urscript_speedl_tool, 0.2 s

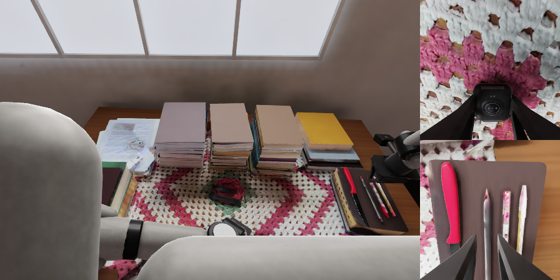R 518 549 361, 3 98 17, 99 -1 -12, 21. L 60 660 191, -1 100 1, -58 0 -81, 35. Base. Camera 672, 0 72 69, 100 0 0

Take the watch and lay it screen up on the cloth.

speedl(in_tool([-0.023, -0.115, -0.001, 0.43, 0.01, -0.07]), a=5) # right
rq_move(188) # right
speedl(in_tool([0.012, -0.008, -0.109, -0.02, 0.03, -0.01]), a=5) # left
rq_move(255) # left
set_base([0.000, 0.000, 0.00])
